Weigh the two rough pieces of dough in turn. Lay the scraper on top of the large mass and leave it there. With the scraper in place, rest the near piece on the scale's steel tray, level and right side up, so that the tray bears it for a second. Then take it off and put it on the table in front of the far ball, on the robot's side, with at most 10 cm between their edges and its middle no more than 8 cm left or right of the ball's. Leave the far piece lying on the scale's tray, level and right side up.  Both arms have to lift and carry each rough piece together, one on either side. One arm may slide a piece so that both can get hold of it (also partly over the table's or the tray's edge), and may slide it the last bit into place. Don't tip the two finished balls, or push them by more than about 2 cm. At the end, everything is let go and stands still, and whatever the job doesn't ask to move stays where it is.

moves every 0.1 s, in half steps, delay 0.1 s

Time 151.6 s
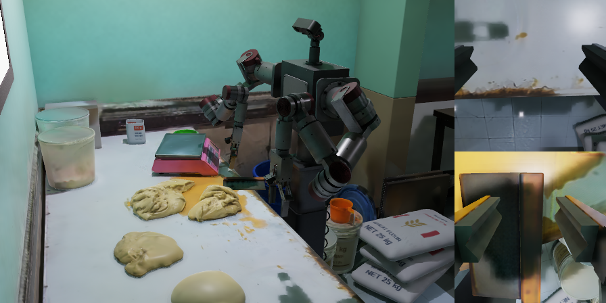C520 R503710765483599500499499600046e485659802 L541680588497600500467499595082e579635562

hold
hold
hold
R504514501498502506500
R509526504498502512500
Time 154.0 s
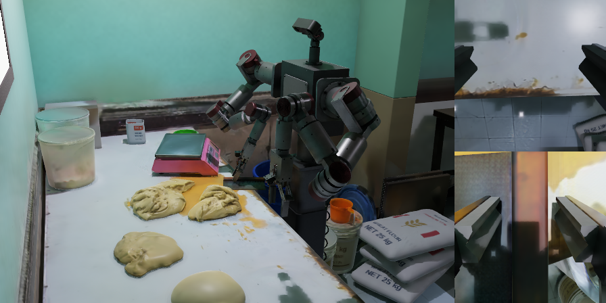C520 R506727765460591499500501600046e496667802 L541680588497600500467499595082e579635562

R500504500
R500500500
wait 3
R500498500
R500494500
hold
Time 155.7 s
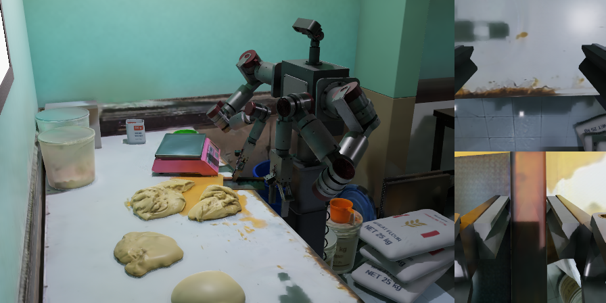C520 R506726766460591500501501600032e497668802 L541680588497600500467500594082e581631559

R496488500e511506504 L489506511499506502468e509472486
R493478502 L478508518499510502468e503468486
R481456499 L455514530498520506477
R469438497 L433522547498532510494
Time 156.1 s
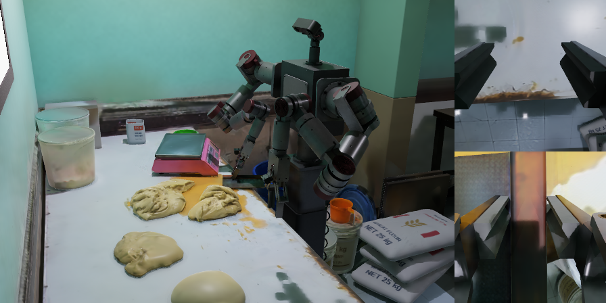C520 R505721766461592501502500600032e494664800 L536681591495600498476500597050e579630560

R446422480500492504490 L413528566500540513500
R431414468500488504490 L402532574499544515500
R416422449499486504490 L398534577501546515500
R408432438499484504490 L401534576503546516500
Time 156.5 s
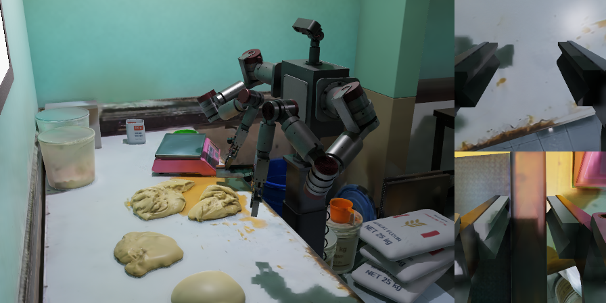C520 R493706761459591498493499600032e480650792 L517688606485599501509500600050e569633567

R401440429496484505490e467468520 L399536575503546516500
R401452427496484505490 L404536575505546515500
R398466425497484503490 L407536578508548514500
R398478425499482504490 L413536578508550514500
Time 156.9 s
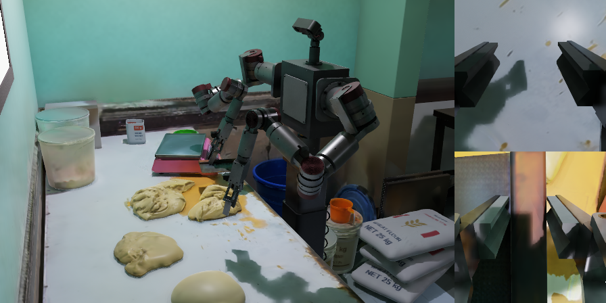C520 R473696745458590490477500597032e473643795 L496695622476596512544500590050e562636575

R393488421496482505490 L417538584510552514500
R394496419497482503490 L423540586511552515500
R393498421499482504490e504504500 L425540587514552514500
R397496423497480503490 L425538585515552512500
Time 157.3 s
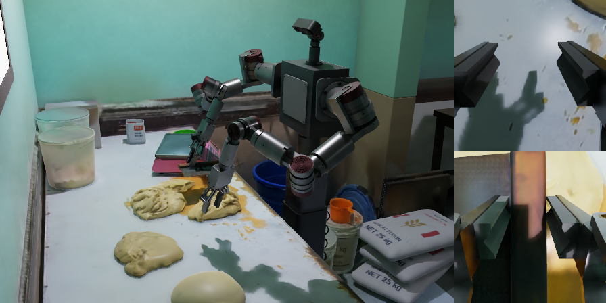C520 R450694727457589483461499592032e472642796 L480703640475592530577500564050e555637585

R398496419497480503490 L431532575514544509500
R398498419497480503490e520502463 L436526568514536507500
R410498426495482502490 L451514546511526506500
R424500435496486500490 L462504526505514504500
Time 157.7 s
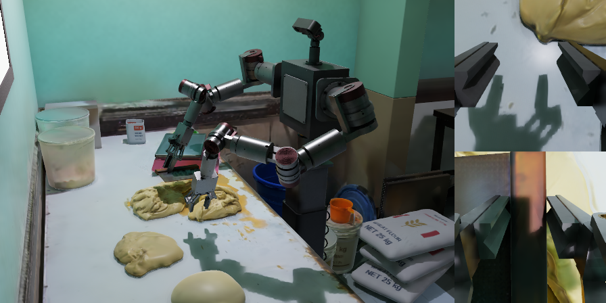C520 R429694711459587474447500585032e475642791 L469710655483588545593499537050e547635597

R447498454497490501490e528496455 L474500505
R472498466498494499490 L483496494
R490502486 L486496486
R500498494 L485498484
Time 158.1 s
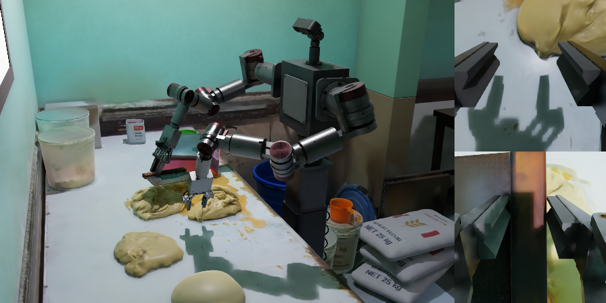C520 R421695705461588472442500581032e479641784 L468711658484587547594499534050e544633602

L485498484
L485498484
L490498488
L494498493
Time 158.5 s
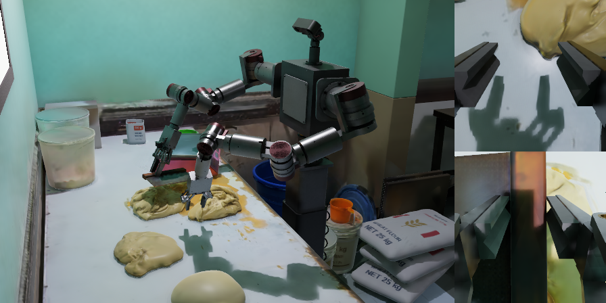C520 R421694705461588472442500581032e479641784 L467710657483587546594500534050e544633602

L497500497
hold
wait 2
R493506495
R486512491
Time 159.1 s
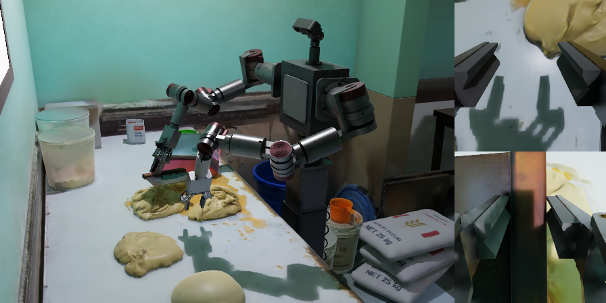C520 R420694704461587471442501581032e480640782 L466710656483587546594500535050e544633602

R475526480
R466536470
R476538474
R488540481
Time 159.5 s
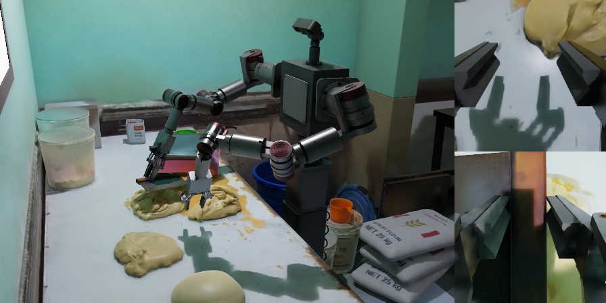C520 R414701700461587472442500582032e484639777 L466710656483587546594500535050e544633602

R495530490
R502524494e504508501
R501518498e500510506
R500512500
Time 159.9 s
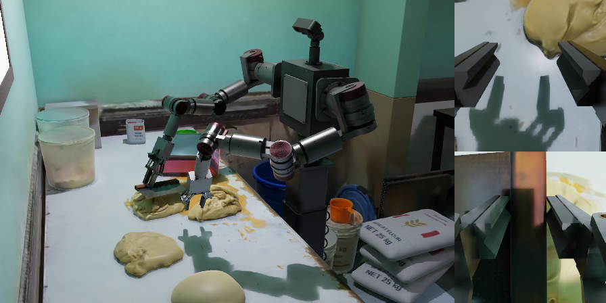C520 R414706698461587471441500581032e486638774 L466710656483587546594500535050e544633602

R499506502499500502515
R499502502500500500515
R499502502500500500514
hold
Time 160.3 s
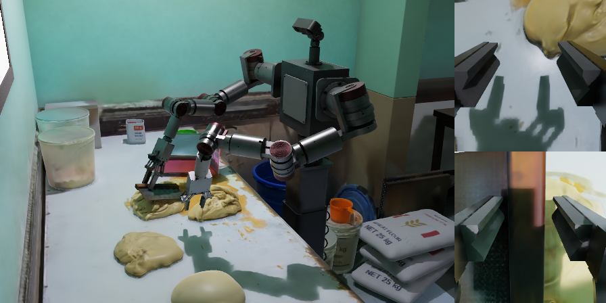C520 R413706698460587471441500581045e486638775 L466710656483587546594500535050e544633602

hold
hold
hold
R504490501
R505480504
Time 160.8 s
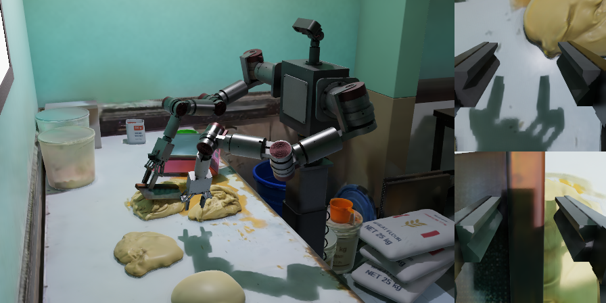C520 R413705698460587471441500581045e487639775 L466710656483587546594500535050e544633602

R516466508
R529456515
R559466526501498498500
R581480535
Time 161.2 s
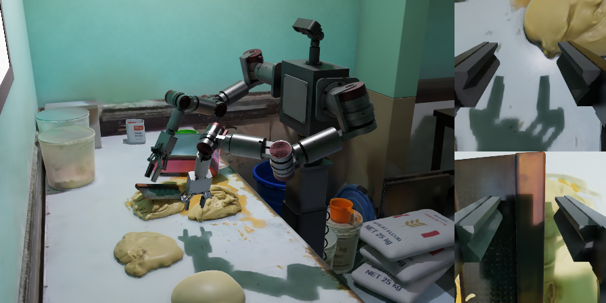C520 R420696701460587470441501581045e489644777 L466710656483587546594500535050e544633602

R605504546501496496500
R622522550504494495500
R628530552504494495500e565572533
R628528550503494497500
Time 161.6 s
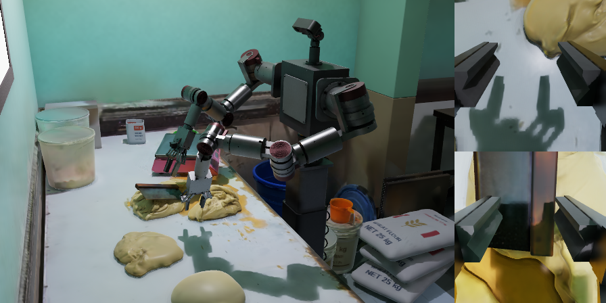C520 R442697710463588470438501579045e498657783 L466710656483587546594500535050e544633602

R628528552501496496500
R630526553502494494500
R630526553504494495500e546542543
R628526552503494497500e543538544
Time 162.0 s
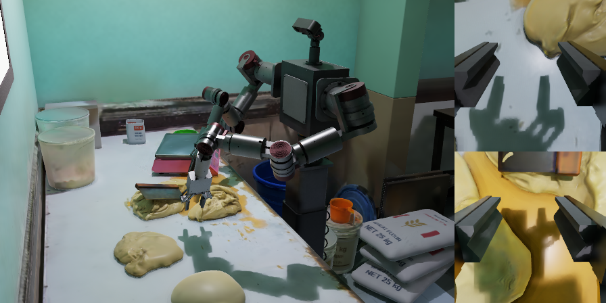C520 R469702721466589470436501577045e511668790 L466710656483587546594500535050e544633602

R623526553503494497500
R625526553503494497500
R615526547503494497500
R600526540503496497500
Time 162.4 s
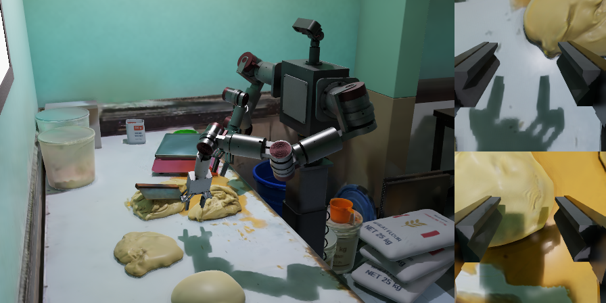C520 R493707731468590471433501574045e521674798 L466710656483587546594500535050e544633602

R567518527e525512524
R543512516e508506518
R518506509
R506500502
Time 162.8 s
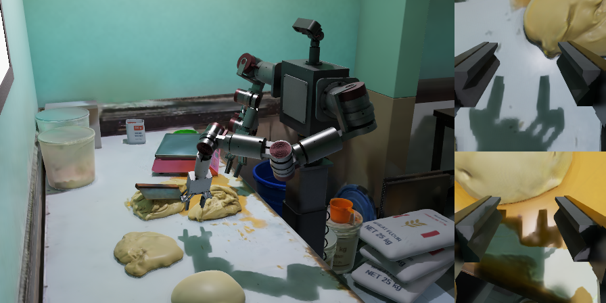C520 R504710735469591471432500573045e526676802 L466710656483587546594500535050e544633602

hold
hold
hold
R500514500500498500460 L502512501502500501460
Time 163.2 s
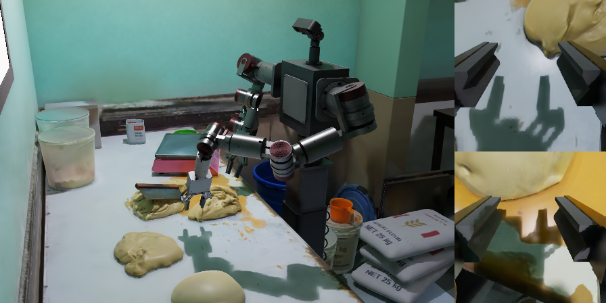C520 R504710736469591471432500573045e527676803 L466710656483587546594500535050e544633602

R501528498500498500460 L502526501502500501460
R499550497501500498467 L505550504501498498462
R498566495501500498486 L505566508501498498480
R496556494 L508556512
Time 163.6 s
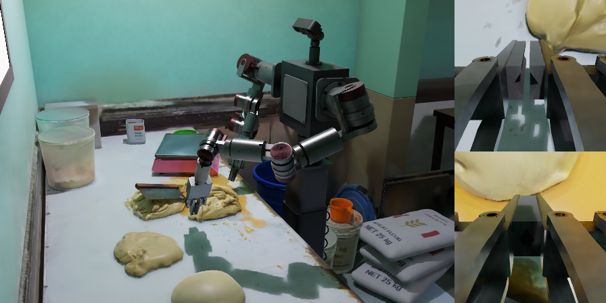C520 R503718734470591470432501573000e528677808 L466719656482587546593501536000e544636603

R496542494 L510542512
R496526492 L508528514
R496520492 L508520514
R496512494 L509510516
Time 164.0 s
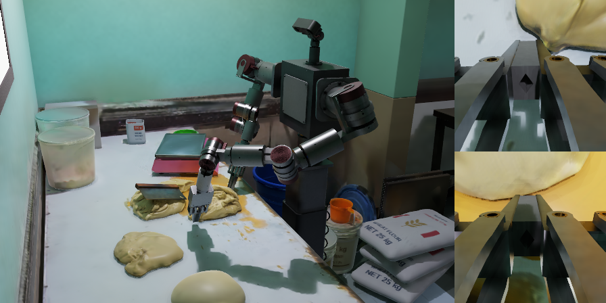C520 R502725732470591471432501573000e528678811 L467725659482586547593500536000e545639606

R497508497 L509506516
R499504497 L511504517
Re490500498 L511502517
Re489500500 L510502514
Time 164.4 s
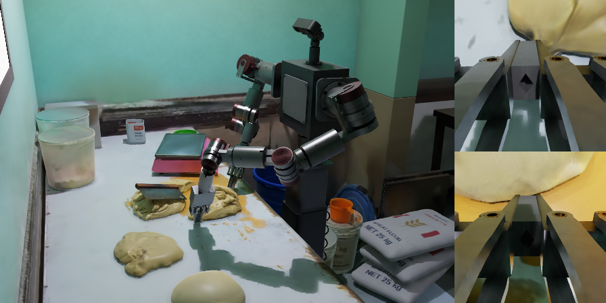C520 R502726732470591471432501573000e528678812 L468726661481587546593501536000e546640606

L508502514
L505502508
L502500505
L503500503
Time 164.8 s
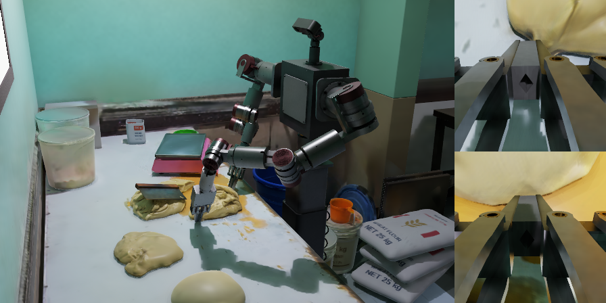C520 R502726732470591471432501573000e527678812 L469726662481587546593501536000e547641606

L503500503
L503500503
L503500503
L502500505
L503500503
L504500506
L505500510
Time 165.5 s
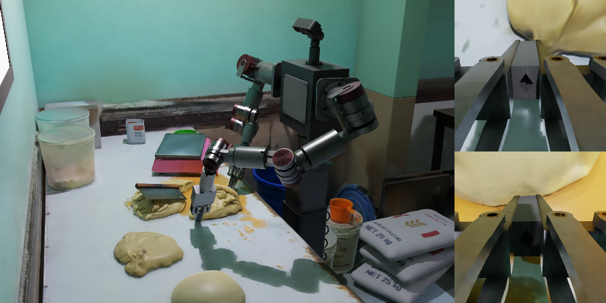C520 R502726732470591471432501573000e527678812 L469726662481587546593501536000e547641605

L505500508
L504500508
L504502506
L502500505
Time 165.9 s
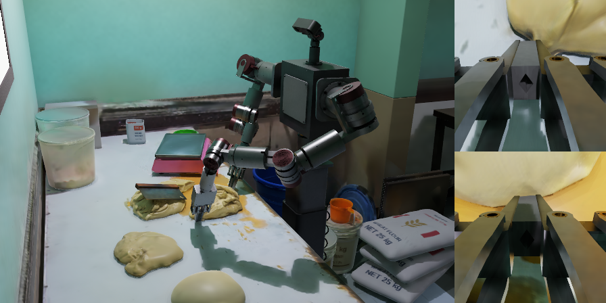C520 R502726732470591471432501573000e527678812 L469726662481587545593502536000e547641605

L502500505
L504500506
L504500506
L502500505
L502500505
R499498497 L504500506
R496496494 L504498508
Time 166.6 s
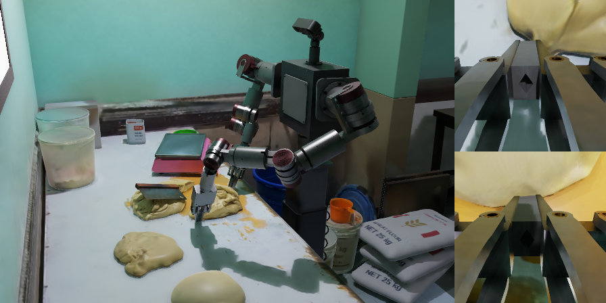C520 R502726732470591471432501573000e527678811 L469726662481587545593502536000e547641605

R495492492 L503496510
R493488491 L502494511
R493482491 L503488510
R493476491 L503480510
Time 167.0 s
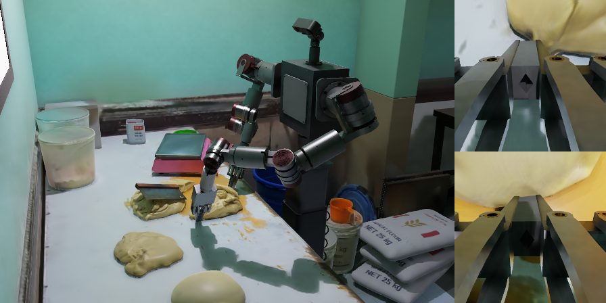C520 R502726733472592474432500573000e526678809 L470726663481587545593501536000e547641605

R495466490 L502470507
R497460490 L502462507
R496466492 L502468507
R496474492 L502478507
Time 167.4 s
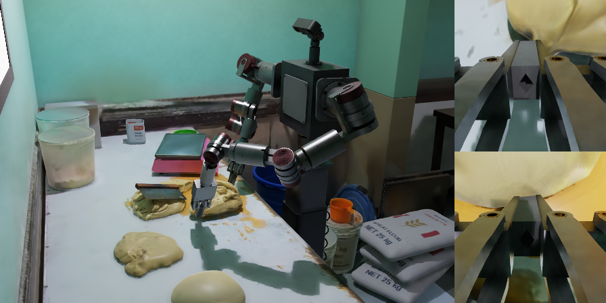C520 R502720733472592474431500573000e525677806 L470720663481587545593501537000e547640603

R496486492e486496493 L502488507
R496492492e486498497 L502496507
R496494494 L501498509
R496496494 L503498510
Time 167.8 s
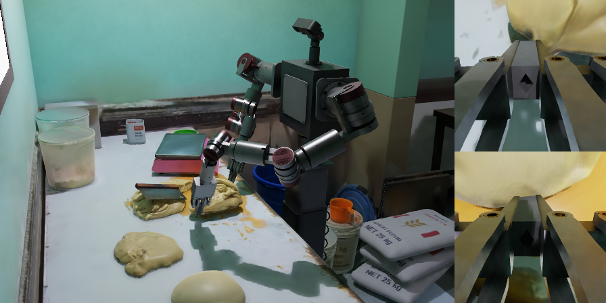C520 R502719732472592474431500573000e523676805 L469719662481588545593501537000e547639603

R496496494 L503496510
R498496495 L503496510
R498496495 L504498508
R496496494 L504498508
R496490492497496501500 L505494510504506501500
R495486492497492501500 L504488512506510502500
R490474492497486501500 L501478513510514502500
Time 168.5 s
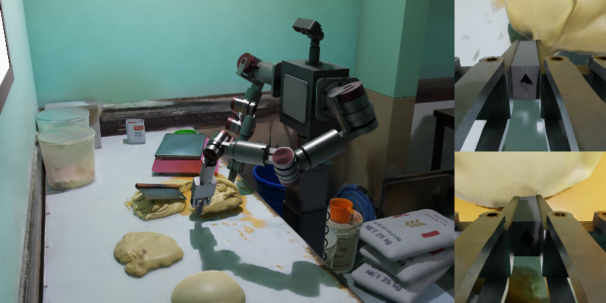C520 R502718732473592473429500571000e522676804 L470718662482587546594502533000e546638603

R488466491497482501500 L501468515512518502500
R486462497497486501500 L497462518511514500500
R485460501497490501500 L495460519509510499500
R482460502497494501500 L494460521506506500500
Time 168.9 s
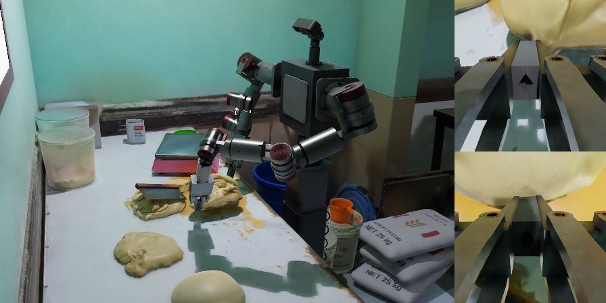C520 R500711733476592470422500562000e517675803 L468712663486584553597502523000e543635605

R482462504497496501500 L497462520
R483462504 L497462520503504499500
R482462504497498503500 L497462520
R482460504 L494460521
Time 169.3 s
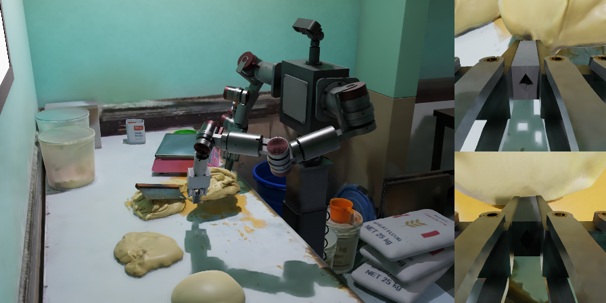C520 R498705735477592469420500560000e513672800 L467705665487583553598502522000e541630606

R483460506497496501500 L497462520502504501500
R483460504 L497460520
R482462504 L495462519
R482462504497498501500 L495462519503504499500
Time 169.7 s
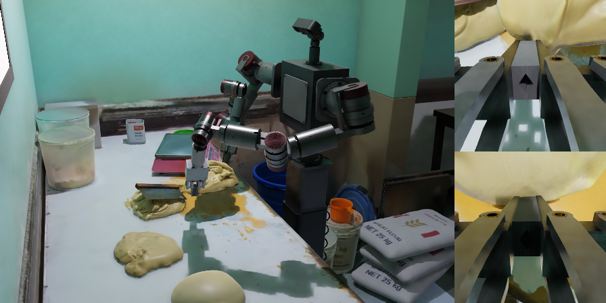C520 R495698738478592469419500559000e506669797 L465698667487583554598502520000e539626608

R483462504497496501500e460478487 L497462520
R483460504e398450504 L496460522
R482460504497496503500 L496460522
R467462513497490507500 L494464528
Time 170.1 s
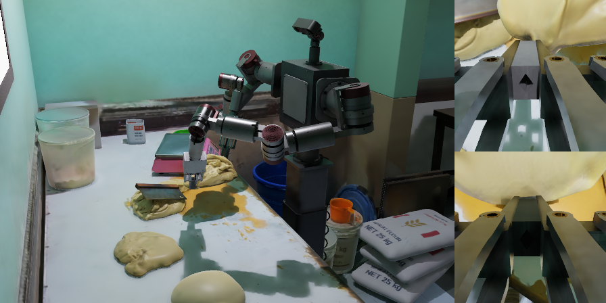C520 R493691740479592467418501557000e495663797 L464692669488584554598502520000e537621612

R463468520495492507500 L492468531
R452478536491492507500 L488476544503494499500
R442486547486490508500 L483484556503490499500
R437494555485488507500e465498666 L483490562502490501500
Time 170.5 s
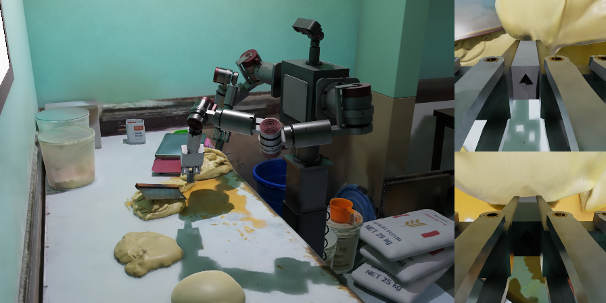C520 R484686747478589461413500550000e485658812 L460688674486583553597501525000e535618616

R430498561484488509500e482488701 L482492566502488501500
R430496568486490508500 L485494569504486501500
R430498574490496505500 L488494572506486500500
R436500574495498502500 L489494575509488504500
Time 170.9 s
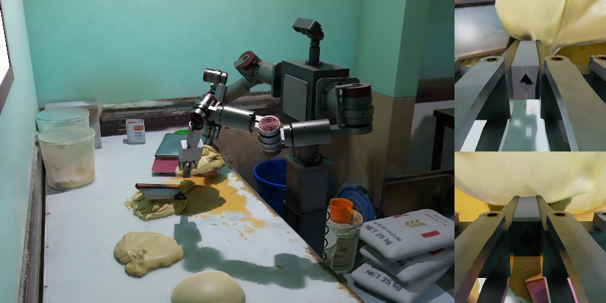C520 R471686760478584450409500541000e485656845 L456687685479583552593502536000e535619621

R440500574498498499500 L492494578509486504500
R443498573 L495496577509486504500
R445498571498500499500 L496496578509486504500
R450502571498498499500 L500498581511486506500
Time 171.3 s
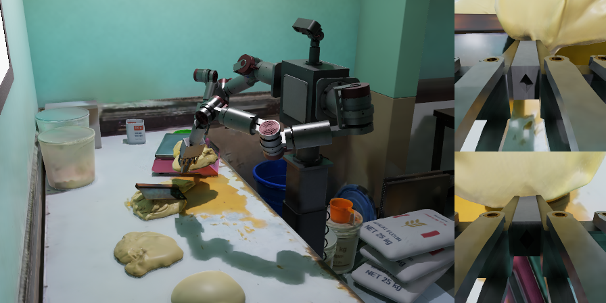C520 R458686775478583449408500539000e494648868 L453687699470580553588501548000e536623624

R456504571499498497500 L503500582512486507500
R461506571499498497500 L507504584514486507500e510526502
R465506570499496497500 L509504585514486509500e511524504
R471508566 L509504578514488509500
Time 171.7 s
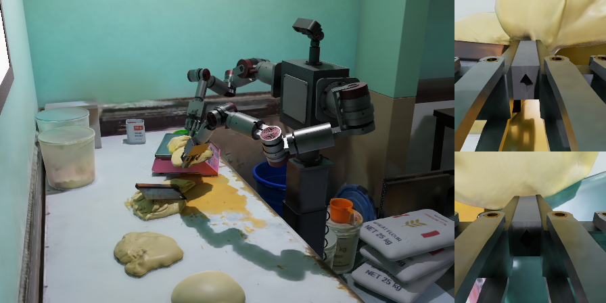C520 R449687790480584449406499535000e502641880 L453688714459573555581501559000e539629626

R470506563497498497500 L510502583513488511500
R475504555499496497500 L512504575511490511500
R480504548499496497500 L513502569509494510500
R487500536501494496500 L513500556508496507500e507510520
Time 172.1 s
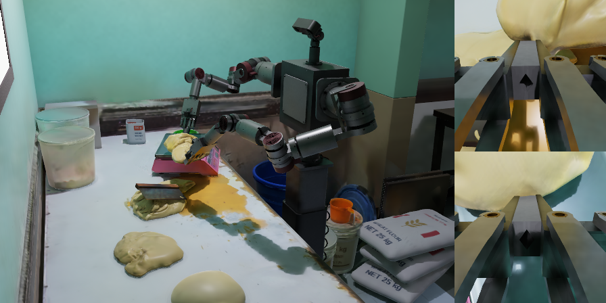C520 R443688803482584448405500532000e506637884 L454690727449566555575501566000e541634630

R491500529503494497500 L514498552508500507500e503504514
R492496522503492499500 L511498545506502507500
R493496523503494497500 L512496543508500507500
R493496523503494497500 L515496546508500507500
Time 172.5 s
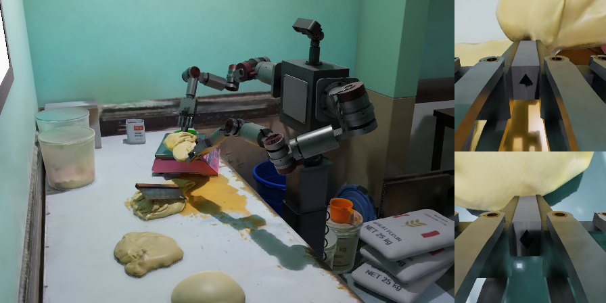C520 R441689810486586451404501528000e504634885 L455691735446561557573501568000e543637633

R492496521503492499500 L515500546507500505500
R492496521503492499500 L515498546507500505500e506504519
R492494522503492499500 L517496547508500507500e506502517
R493494523503494499500 L513496545505502508500
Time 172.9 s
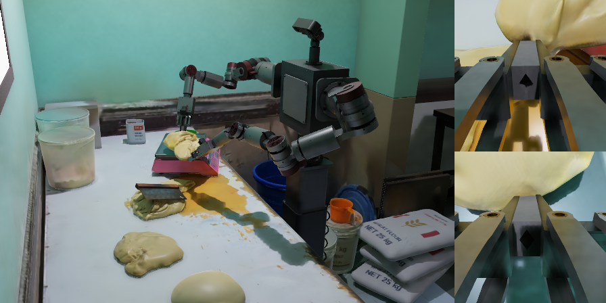C520 R439690816490588454403500522000e502632885 L457692742442557558571500570000e546640637

R495496519503494499500 L514498544506502507500
R497496507 L511494532506500502500
R499494497 L510494519
R503494493 L506492513
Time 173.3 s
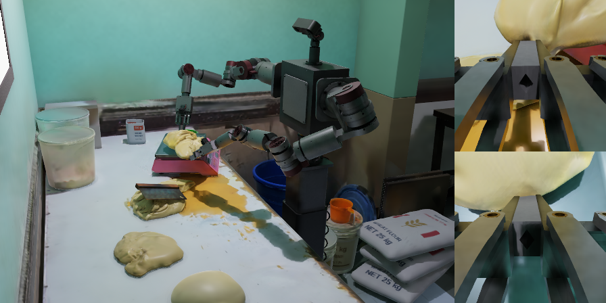C520 R438690820491589455402500520000e500630885 L458692746441555559571501570000e547641640

R503496493 L505492510
R503496493 L505492510
R504494491 L505492510
R504494491 L505492510
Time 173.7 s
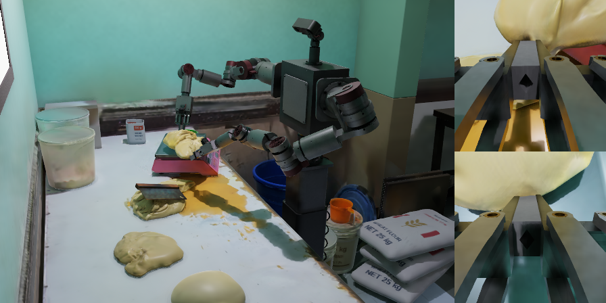C520 R438690820491589455402500520000e500630885 L458692746441555559571501570000e547641641

R505496493 L505492510
R505496493 L505492510
R503496493 L507492511
R503496493 L505492510
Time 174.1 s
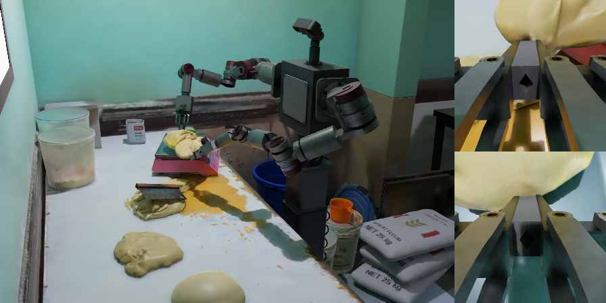C520 R438690820491589455402500520000e500630885 L458692746441555559571501570000e547642641

R504496491 L505492510
R500496504501496498500 L508492524505502504500
R496498516503492499500 L511494540506500507500
R492494521503492499500 L516498549506500507500
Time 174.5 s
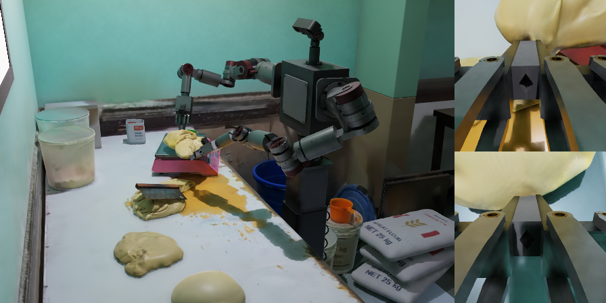C520 R437690822493590457402501517000e499630885 L458692749439553559570501571000e548642642

R492496521503494499500 L518498549507502505500e504492525
R492500516503494499500 L514500542506502507500
R496504511503494499500 L511502534504502508500
R499508504 L510510525500504506500
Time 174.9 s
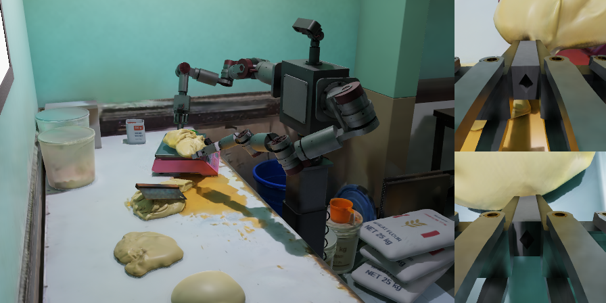C520 R435691827495592460401501514000e497629884 L460694756436548560568499573000e550642647

R501514498 L506514517500504506500
R503520497 L505516510
R505522498 L507520505497506503500
R503516503 L510516497
